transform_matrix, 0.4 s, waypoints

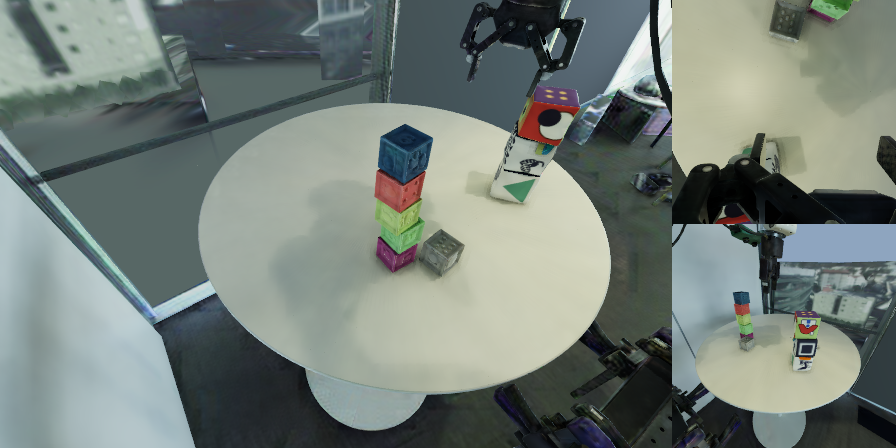R 591 -52 291, -2 10 -99, 93 38 2, 88. Camera 294 433 518, 59 -35 -72, -53 -85 -2
matrix: -0.377 0.926 -0.020 0.591 0.921 0.377 0.100 -0.052 0.100 0.020 -0.995 0.291; gripper: 0.088

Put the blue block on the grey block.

matrix: -0.099 0.995 -0.025 0.583 0.973 0.102 0.205 0.129 0.206 -0.004 -0.978 0.302
